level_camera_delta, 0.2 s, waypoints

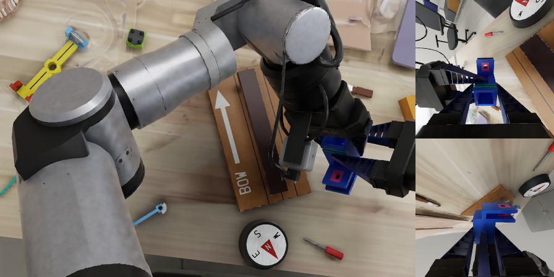R 301 742 114, -68 69 23, -49 -19 -85, 40. L 303 747 111, 54 69 -48, -69 69 23, 54. Camera 847, 12 98 16, 99 -12 0

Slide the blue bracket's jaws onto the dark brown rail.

R501499500499500499460 L500504500500500499499
